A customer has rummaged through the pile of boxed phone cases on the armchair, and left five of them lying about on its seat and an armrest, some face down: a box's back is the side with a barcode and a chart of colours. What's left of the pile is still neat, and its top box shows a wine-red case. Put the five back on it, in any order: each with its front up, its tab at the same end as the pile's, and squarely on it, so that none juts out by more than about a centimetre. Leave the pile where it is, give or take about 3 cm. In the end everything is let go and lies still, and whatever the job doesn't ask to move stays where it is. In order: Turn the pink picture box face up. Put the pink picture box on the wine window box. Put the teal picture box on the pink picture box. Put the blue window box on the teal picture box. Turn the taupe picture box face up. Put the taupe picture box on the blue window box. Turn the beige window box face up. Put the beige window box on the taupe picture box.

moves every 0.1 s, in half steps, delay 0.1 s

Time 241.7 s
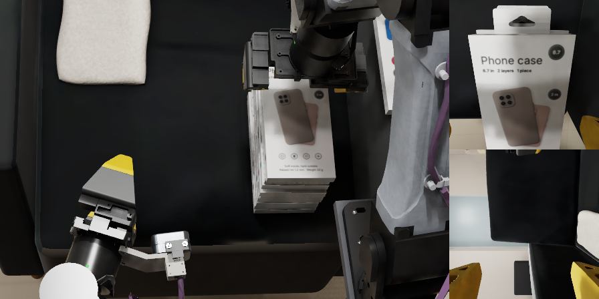C567 R497752348527501596501600499067 L549763384497600508600503503092

L570370504490498501500
L590384509486496503500
L594420507484492503500
L588448500484488503500
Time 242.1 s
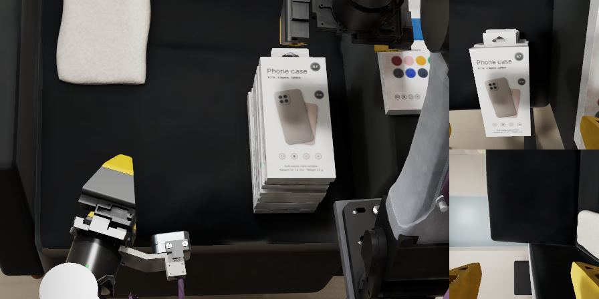C567 R497752348527501596501600499067 L557746389496600509600504500092

L578466498486486505500
L549480490486486505500
L548492494486488505500
L548500494486488505500
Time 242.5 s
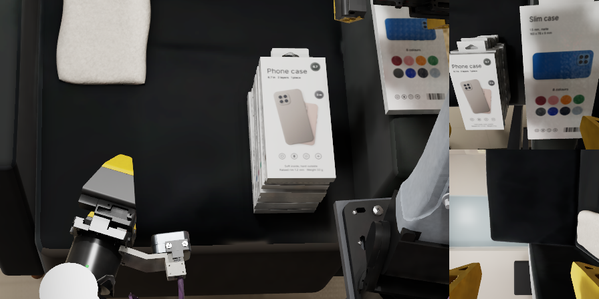C567 R497752348527501596501600499067 L573739394495600506600505501092

L554500501488490507500
L556496501490492505500
L532494494490492505500
L520494491490492505500
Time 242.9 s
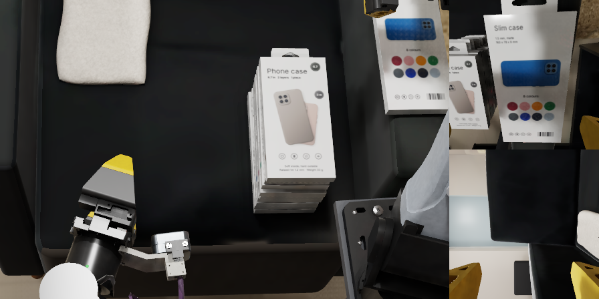C567 R497752348527501596501600499067 L582740397493600504600507502092

L515496489490492505500
L518498491492494504500
L521498489492496504500
L519496489492496504500
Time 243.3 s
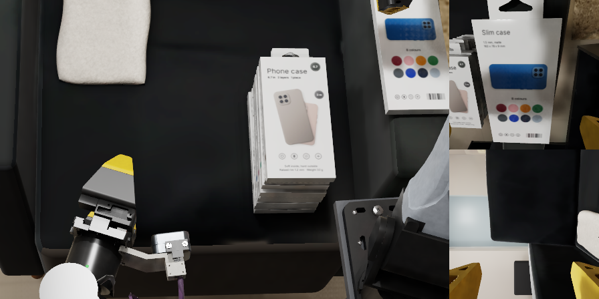C567 R497752348527501596501600499067 L585740398493600502600507504092

L516496491492496504500
L516496491492496504500
L514496491492496504500
L511498489492496504500
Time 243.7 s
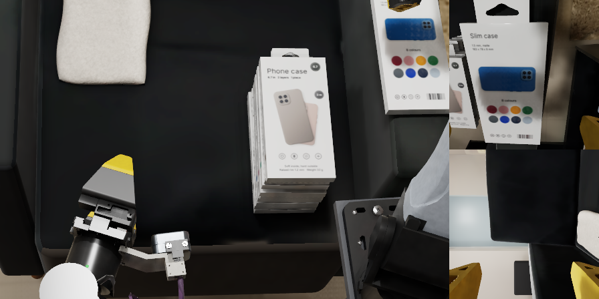C567 R497752348527501596501600499067 L588740399492600502600507505092

L505498486492498504500
L501498484492498504500
L499496484494498504500
L499496484494498504500
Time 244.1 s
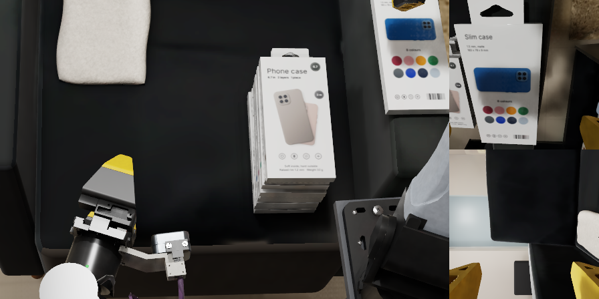C567 R497752348527501596501600499067 L589740399492600501600508505092

L499496484494498504500
L499496488494498504500
L498496492
L498498496
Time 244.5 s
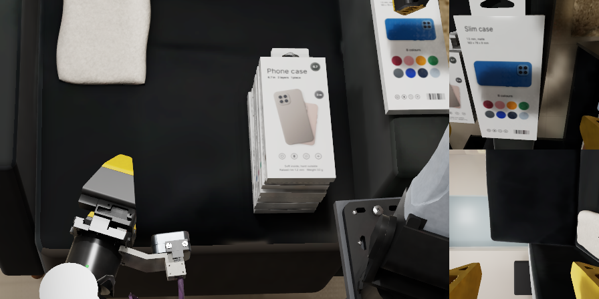C567 R497752348527501596501600499067 L589740398491600499599509505092

hold
hold
hold
hold
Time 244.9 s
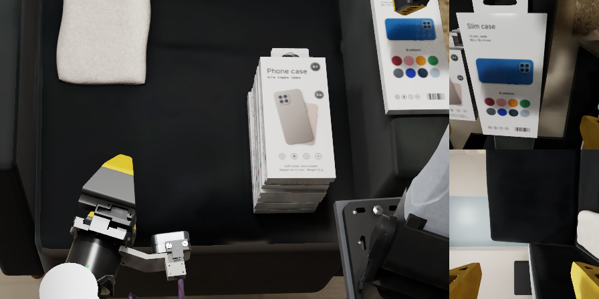C567 R497752348527501596501600499067 L589739398490600498599510506092

L498516494
L497532488
L493548482
L489558479
L491558484
L492546494506502496500
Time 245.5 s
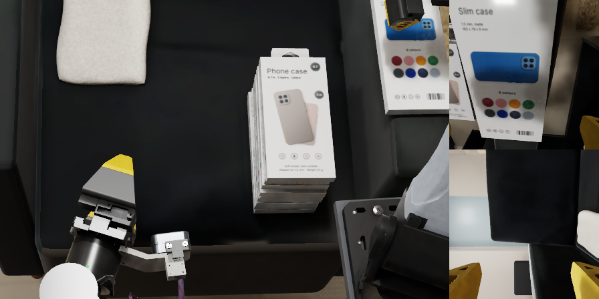C567 R497752348527501596501600499067 L588744394489599495599511506092

L494536502508502496500
L492532504508502496500
L492530504506502496500
L490530499
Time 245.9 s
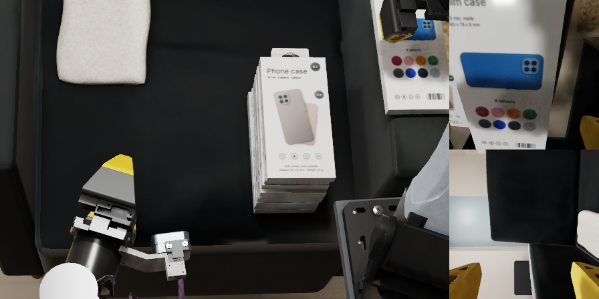C567 R497752348527501596501600499067 L587748393490599496599510506092

L492526500
L490524499
L488526499
L486524499
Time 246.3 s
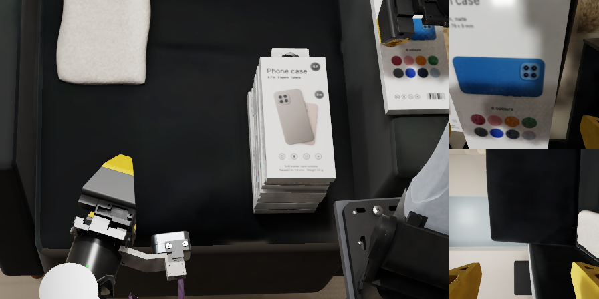C567 R497752348527501596501600499067 L587751393490599497599510506092

L486520499
L488516499
L488512499
L488512499
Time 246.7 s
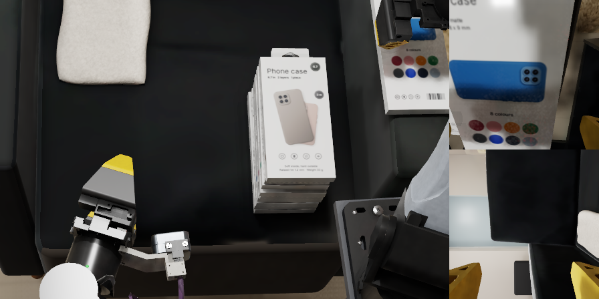C567 R497752348527501596501600499067 L587752393490599497599510505092

L488512497
L490510499
L496504502
hold
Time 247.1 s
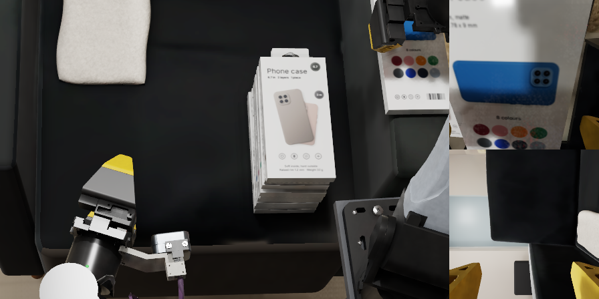C567 R497752348527501596501600499067 L585754393490600498599510505092

hold
hold
hold
hold
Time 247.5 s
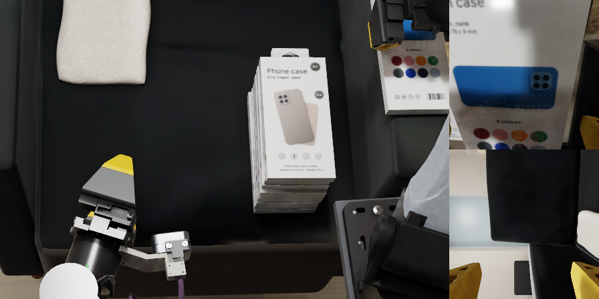C567 R497752348527501596501600499067 L585754393491600499599509504092

L496500498500494500500
L492500498500490500500
L488500497500490500500
L490500499500492500500
L494502502502494500500
L498504502
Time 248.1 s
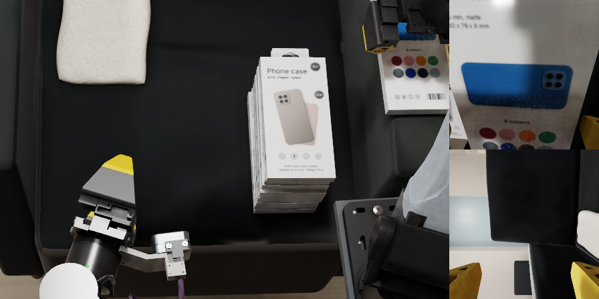C567 R497752348527501596501600499067 L584754392490600498599510506092

L498510502
L498514502
L498514502
L498510502
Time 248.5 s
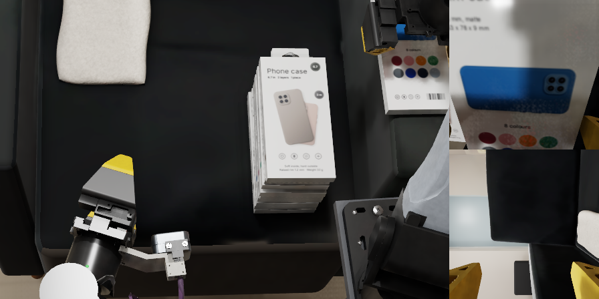C567 R497752348527501596501600499067 L584756393491600498599509506092

L498506502
hold
hold
hold
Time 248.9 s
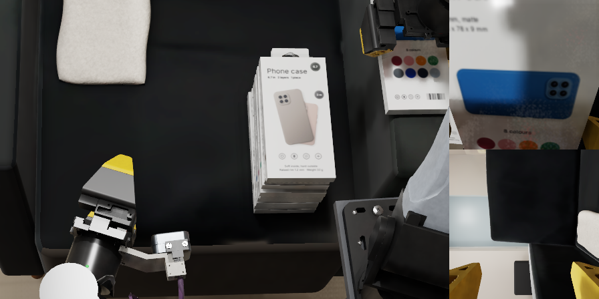C567 R497752348527501596501600499067 L584756393491600499599509507092

L500502500500496500493
L500500500500496500493
L500500502500496500486
L500500502500498500486
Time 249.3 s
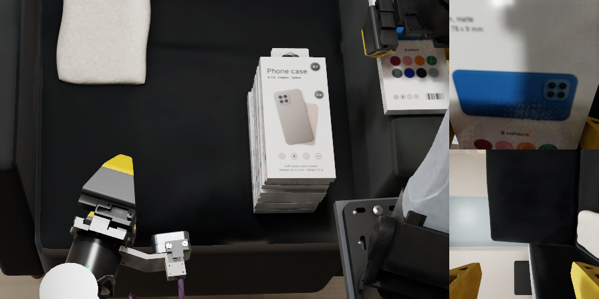C567 R497752348527501596501600499067 L583757393491600498599509507086

L500498502500498500487
L500498502500498500493
L500498502500500500493
L500480502500500500493
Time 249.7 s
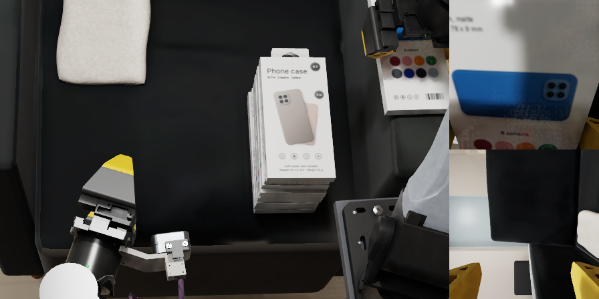C567 R497752348527501596501600499067 L583757392491600498599510509085

L500460502
L472450499
L444440495500504500490
L436440493
L428448488500514500490
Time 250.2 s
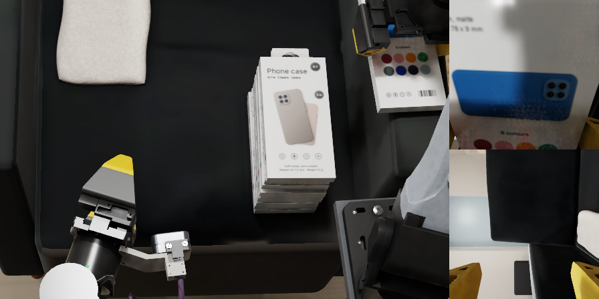C567 R497752348527501596501600499067 L578755393491600498599510512085

L427462484500522500490
L419470480500528500490
L443472487502524500490
L444472499506526500490
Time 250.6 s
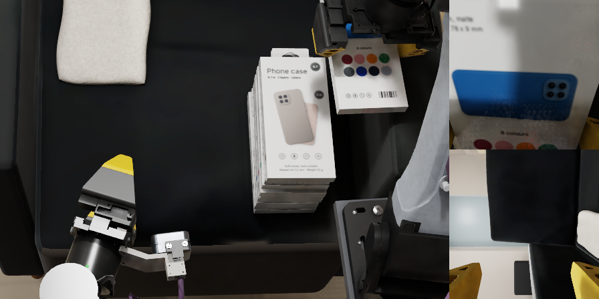C567 R497752348527501596501600499067 L565753389491599495599509509085

L440474507508528500490
L426476506510530501490
L439474509510524501490
L439476511512526501490
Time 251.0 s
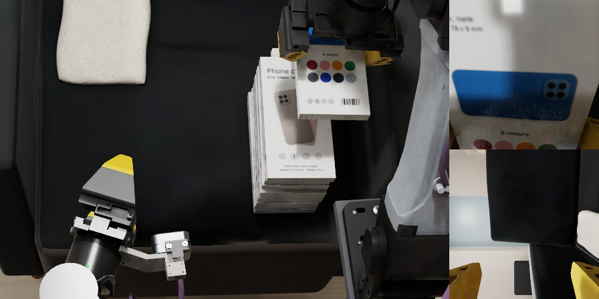C567 R497752348527501596501600499067 L555753387492599494600508503085

L437476513512530501490
L423478510512532501490
L439476511512526503490
L439480509510526503490
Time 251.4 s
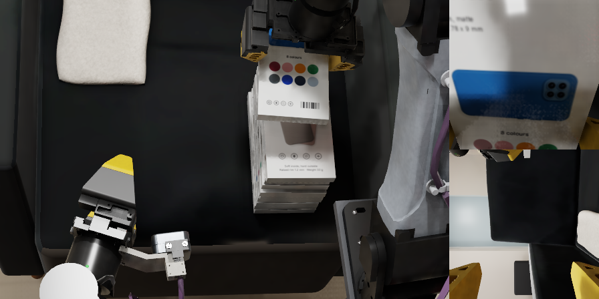C567 R497752348527501596501600499067 L545754386492600495600508496085

L438482507510530503490
L422484504508532502490
L438484507508524502490
L438488507508526502490
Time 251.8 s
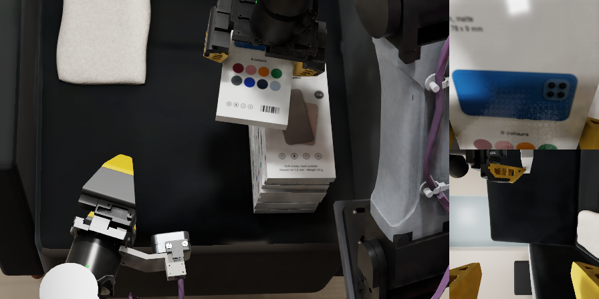C567 R497752348527501596501600499067 L535754385492600497599507489085

L433490509508528502490
L419494508508532502490
L433492511508524502490
L437494509508524502490
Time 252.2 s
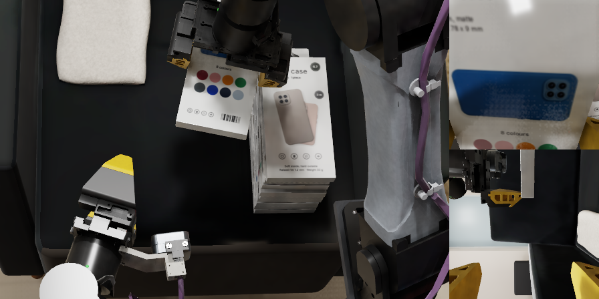C567 R497752348527501596501600499067 L522754381492600497598507483085

L438494503508524500490
L424496496508522500490
L438496501508518500490
L449492487508516502490
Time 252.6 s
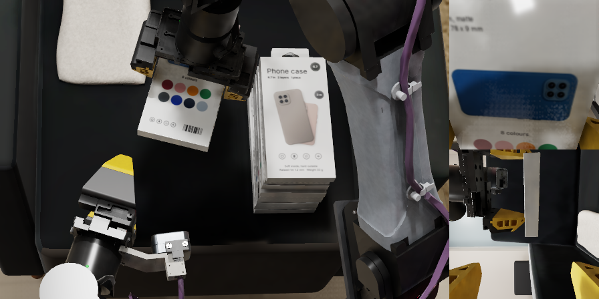C567 R497752348527501596501600499067 L512755377492600497597507478085

L461492476508516502490
L466490468508516500490
L472490455508512500490
L480484463508512500490
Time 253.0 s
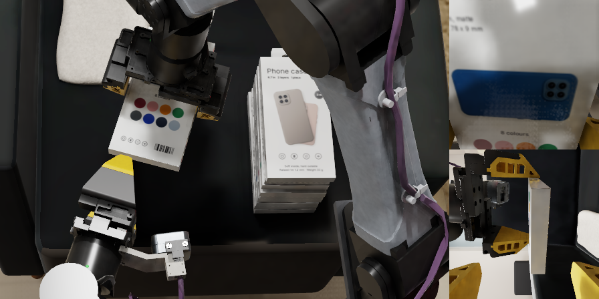C567 R497752348527501596501600499067 L505757371493600497597507477085

L487478477510514503490
L486468499514514505490
R500500500500500500493 L484466505516512507490
R500500500500500500493 L486468505514512507490
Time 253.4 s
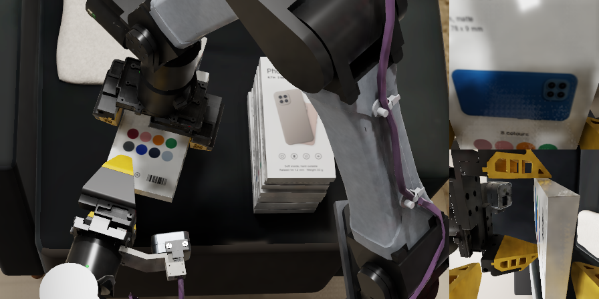C567 R497752348527501596501600499066 L504758363494600496597504476085

R500500500500500500486 L488470501512510505490
R500500500500500500486 L488472499512510505490
R500500500500500500489 L488470501512510505490
L488472499512508505490
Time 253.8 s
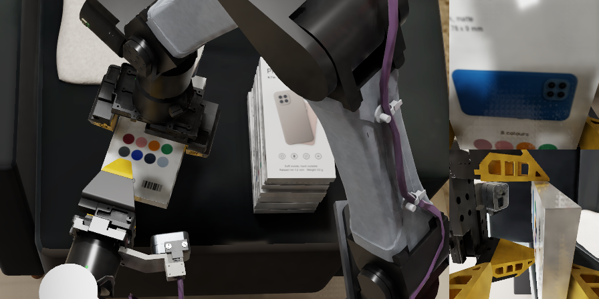C567 R497752348527501596501600498048 L503758361494600497597505475085

L488476495510508504490
L492476500508508504490
L494476504508508504490
L496476510508508504490
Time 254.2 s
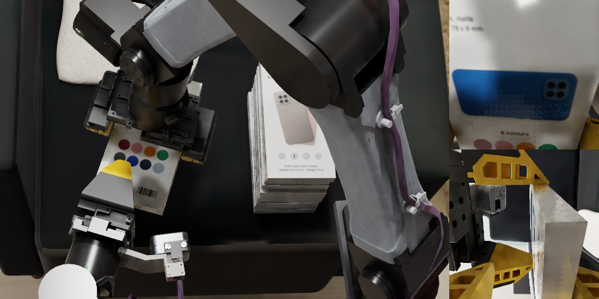C567 R497752348527501596501600498046 L502757359494600498597506475085

L496476510508508504490
L496476510508508504490
L496476510508508504490
L495478512508506504490
